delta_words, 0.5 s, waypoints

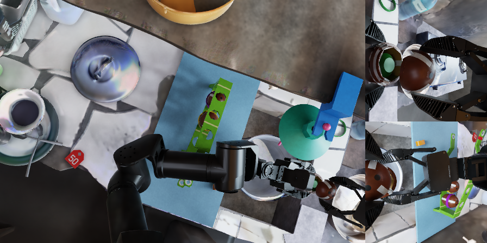R 530 936 -69, -59 69 42, 47 -13 87, 59. L 509 997 -49, 86 47 -20, -27 9 -96, 60. Camera 1380, 12 98 13, 99 -12 0

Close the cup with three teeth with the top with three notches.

R left 12 up 6 away 14 tipnear 9 cw 5 tipright 1 close 41 L away 1 tipaway 0 close 41
